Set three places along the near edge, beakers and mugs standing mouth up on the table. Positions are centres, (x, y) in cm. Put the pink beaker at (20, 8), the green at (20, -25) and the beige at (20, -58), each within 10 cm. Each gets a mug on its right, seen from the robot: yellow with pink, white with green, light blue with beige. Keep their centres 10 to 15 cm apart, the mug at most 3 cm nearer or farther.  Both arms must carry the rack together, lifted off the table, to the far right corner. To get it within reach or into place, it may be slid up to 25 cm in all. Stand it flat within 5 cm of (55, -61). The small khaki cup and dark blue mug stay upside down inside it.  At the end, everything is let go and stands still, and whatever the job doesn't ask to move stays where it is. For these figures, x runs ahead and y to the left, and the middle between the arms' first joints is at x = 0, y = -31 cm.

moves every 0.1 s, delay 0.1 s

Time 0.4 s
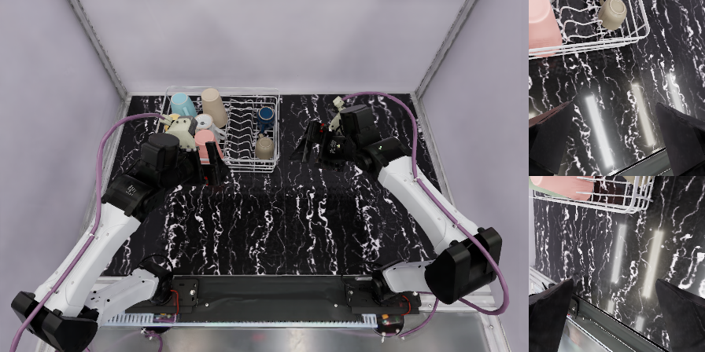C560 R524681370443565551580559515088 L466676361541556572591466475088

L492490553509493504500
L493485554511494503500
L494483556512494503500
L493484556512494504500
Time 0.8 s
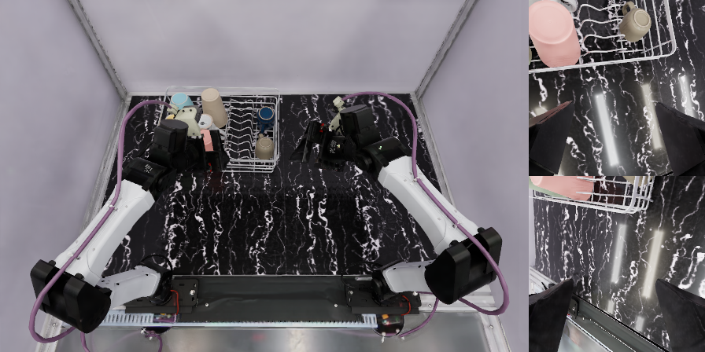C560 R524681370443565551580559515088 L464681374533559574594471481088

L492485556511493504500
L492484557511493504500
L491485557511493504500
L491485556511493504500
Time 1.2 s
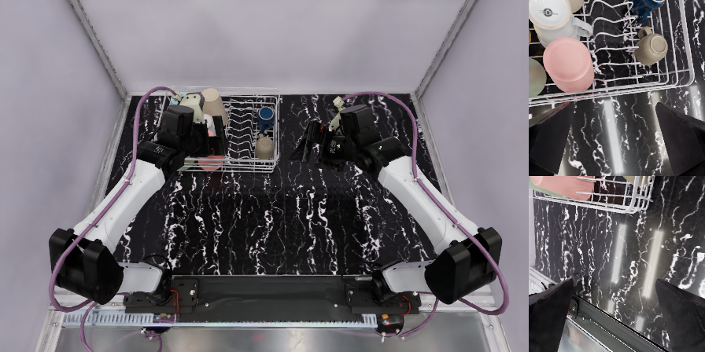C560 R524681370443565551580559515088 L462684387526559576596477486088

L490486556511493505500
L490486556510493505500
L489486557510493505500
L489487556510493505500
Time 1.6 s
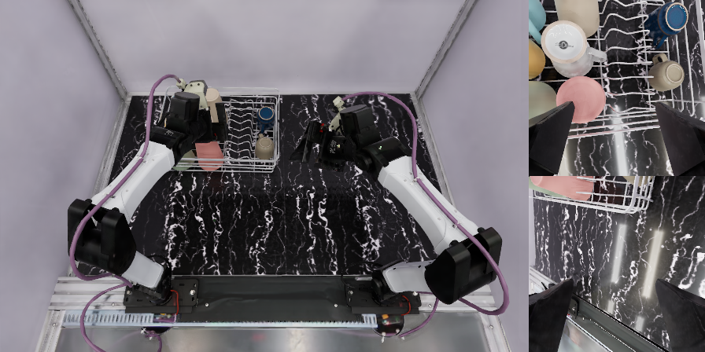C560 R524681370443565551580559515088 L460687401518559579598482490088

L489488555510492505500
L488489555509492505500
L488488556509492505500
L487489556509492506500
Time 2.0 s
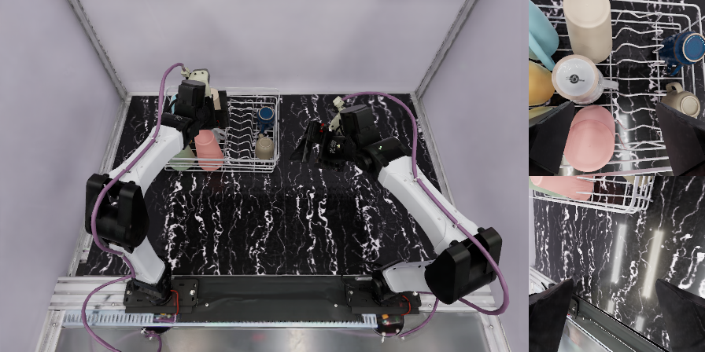C560 R524681370443565551580559515088 L459690415511558581599487496088

L486490554509492506500
L487491552508492506500
L488488539508494504500
L488486536508494504500
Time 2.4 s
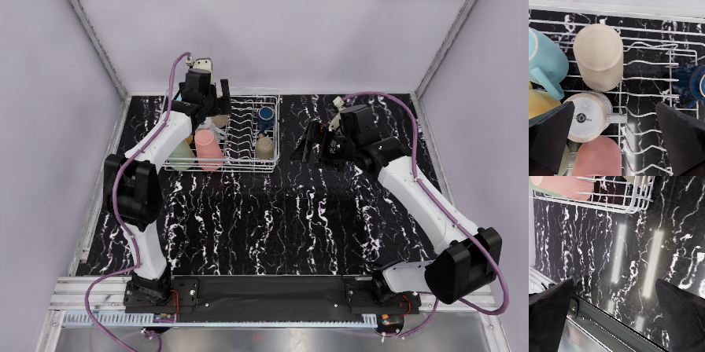C560 R524681370443565551580559515088 L457692429503556583600492501088

L488486532507495504500
L490484531507495503500
L490488528506495503500
L489491522504495503500
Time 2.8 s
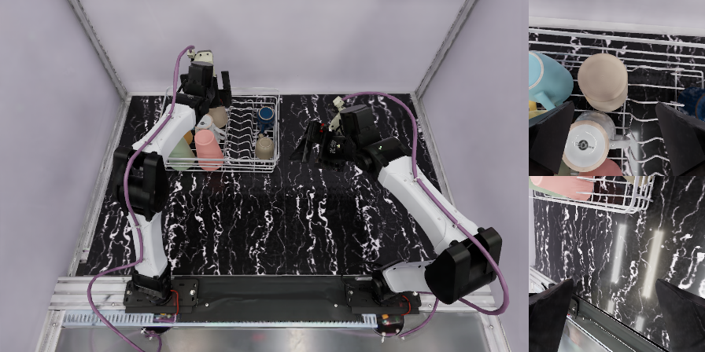C560 R524681370443565551580559515088 L456692438499553585600495504088

L489491521504495503500
L489491519504495503500
L489492516503495504500
L489492515503496504500
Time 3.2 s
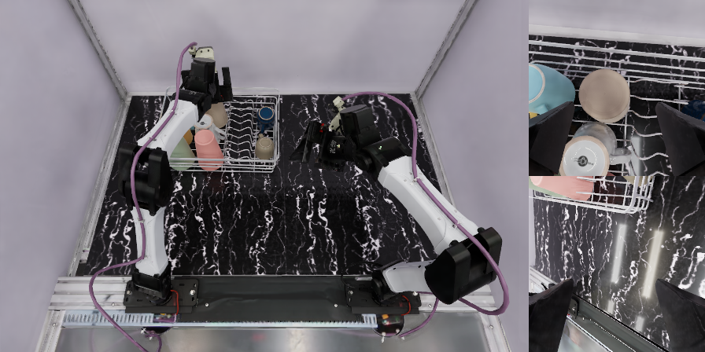C560 R524681370443565551580559515088 L456692442496552586600497507088

L490492513503496503500
L490492513503496503500
L490492513503495504500
L490491512503495504500
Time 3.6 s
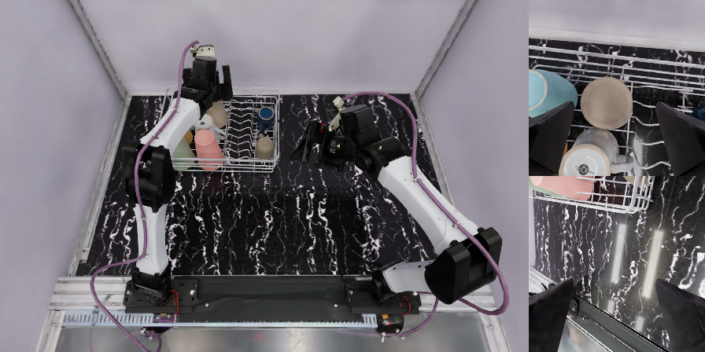C560 R524681370443565551580559515088 L455692445493551586600498508088

L491492509502496503500
L493492506502497502500
L494491505502498502500
L494491505502498501500
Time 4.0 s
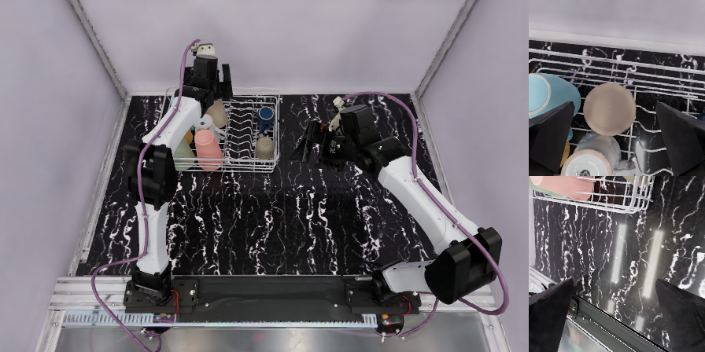C560 R524681370443565551580559515088 L454693446491551586599500511088

L495491505502498501500
L495492505502498501500
L495495503
L496500501
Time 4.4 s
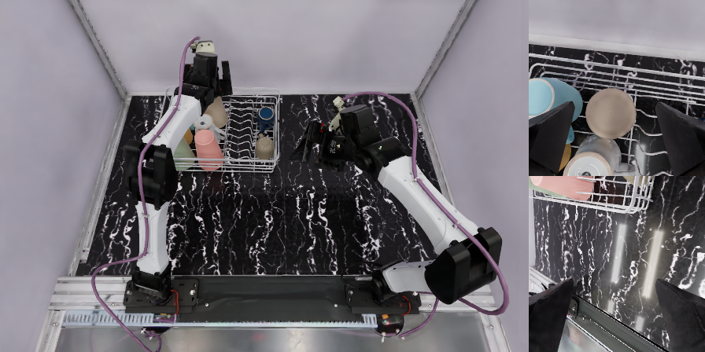C560 R524681370443565551580559515088 L454690447489549587599501512088

L497502500
hold
hold
hold
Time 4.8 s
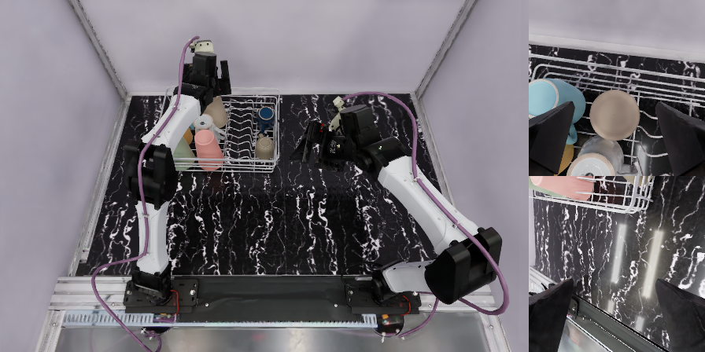C560 R524681370443565551580559515088 L453690447488549586599501513088

hold
L500507500
R500500500500500502500 L500515500
R500500501499500504500 L499527500
R500500501499499507500 L499538500
R498497502499499509500 L500538501
R496494503500498512500 L501531503503501499500
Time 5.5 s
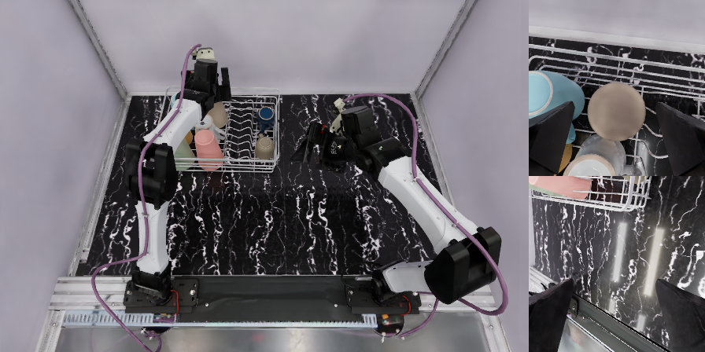C560 R525682370443565550579560513088 L452698446488551585599503513088

R495491504500498513460 L502520505504501499500
R495491504501498514460 L502513505504501499500
R495490505501498514462 L502505505504501499460
R494490504501497514489 L502503503503501499460
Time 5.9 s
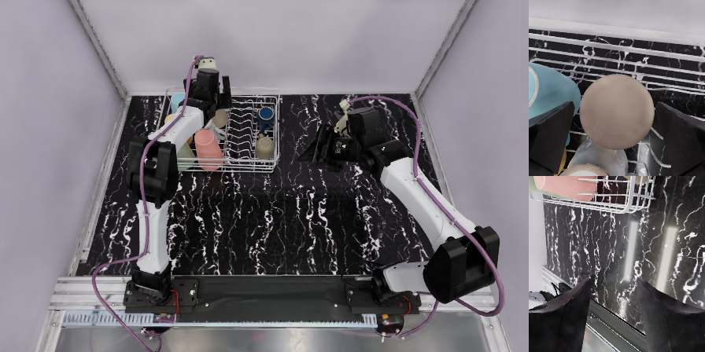C560 R526683371438561549574566511047 L452705447488551585599503513082

R494488505501497514493 L501504501502501499460
R494489505501497514500 L502504500501501499460
R494491505501497513500 L501493500501501499460
R494492505500497513500 L501482500501501499460
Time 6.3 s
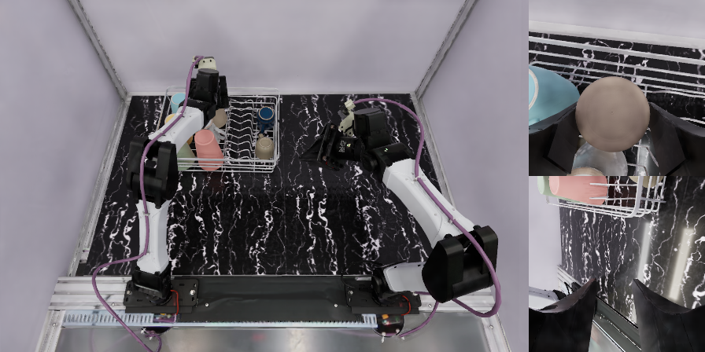C560 R526683373431554548566574510039 L452705447488550586599502513067

R495492505500497512500 L501467499
R495493506500497512500 L501453499
R495495505500497511500 L502442500
R495496504500496510500 L502437499503501499490
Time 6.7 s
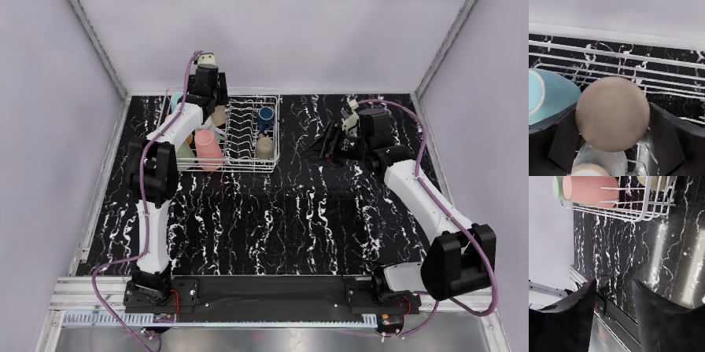C560 R526682374427549548560579510039 L452700448488550586599503513067

R495496504500496510500 L501439496
R496495504500497510500 L501445494
R496496504500497510500 L503449490499501495490
R496496504500497510500 L505453488499502491490
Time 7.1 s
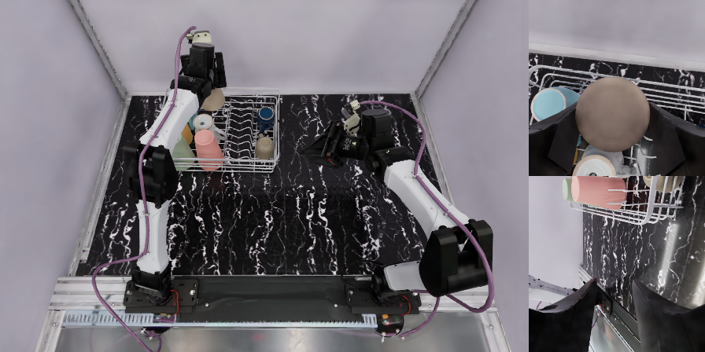C560 R526682376424545547555583509039 L452681449488546588599501513067

R496495504500497509500 L506469487497502490490
R497495504500497510500 L512480479497503484490
R497495504500497511500 L519487472498503479490
R498496504499497512500 L527491463499504474490
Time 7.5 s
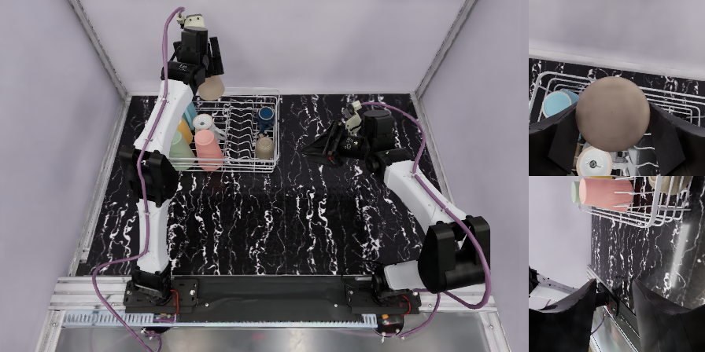C560 R526682377421540547549587508039 L453671447492547588599494513067

R498496505499497512500 L531477457504504471490
R497494505500496512500 L535457458511503468490
R497493505500496513500 L538448461515503466490
R497493505500496513500 L541453463514503466490
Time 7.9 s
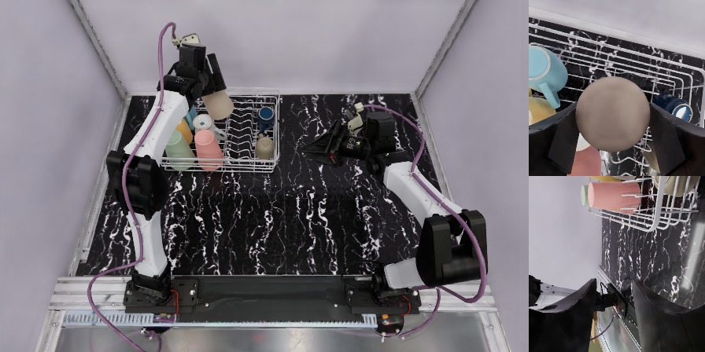C560 R527683379418534546541591506039 L457677434501555584596476515067

R498494504500496513500 L543461464513504466490
R499493504500496512500 L541468464511504466490
R499493504501496512500 L540471464511504466490
R499492504501496512500 L539470463511504466490
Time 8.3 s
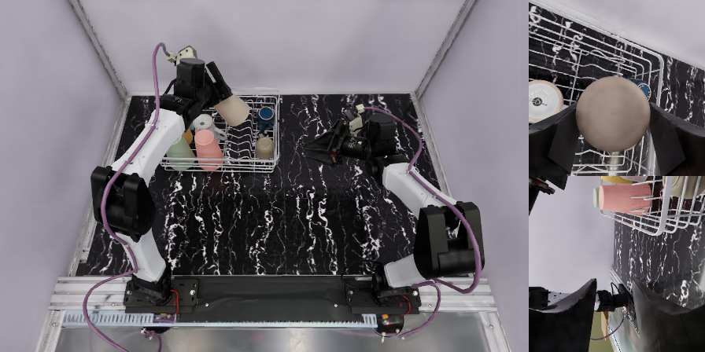C560 R527683381414525545530595504039 L467676421516548586585449513067

R499493504501497512500 L539468463512504466490
R499493503500497512500 L539467463512504465490
R499493503501497512500 L538467463511504465490
R499493503501496512500 L537468463511504465490
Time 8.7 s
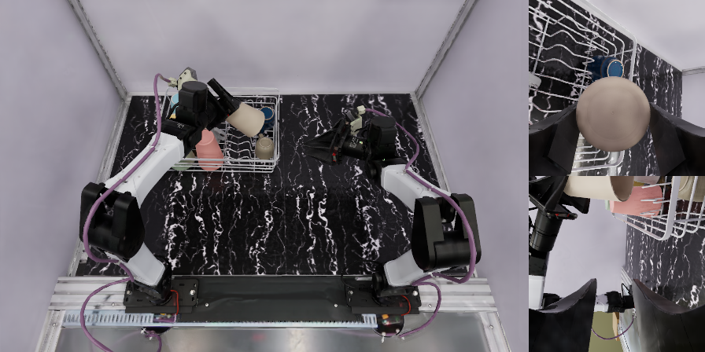C560 R527683383412518545521598502039 L475678410527540587570429511067

R500493503501496512500 L537468463510504465490
R500492503501497512500 L536469462510503465490
R500492502501497511500 L534468463510503466490
R500491500502497509500 L524467474509502473490
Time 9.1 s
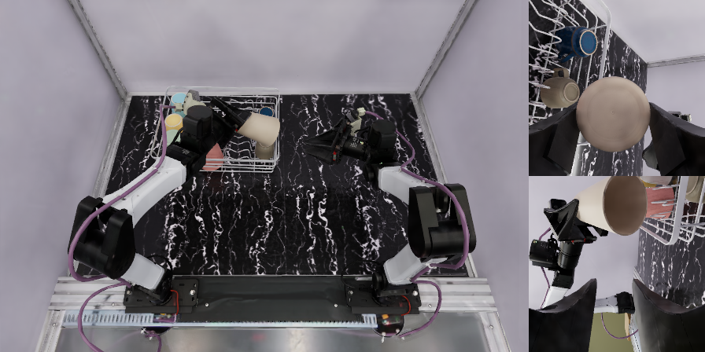C560 R527684385411510544512599501039 L484679400536532588553415509067

R500492500502497509500 L520466477509502474490
R500493499501497508500 L516466480509501476490
R500495499501497507500 L513471481508500479490
R500496499500497507500 L513472480507501481490
